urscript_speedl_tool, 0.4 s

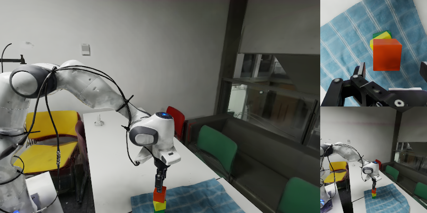R 30 574 615, 1 100 1, 23 -1 97, 88. Camera 749, 1 31 95, 100 -4 0

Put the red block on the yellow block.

speedl(in_tool([0.063, 0.001, -0.060, 0.00, -0.01, 0.00]), a=5)
rq_move(1)
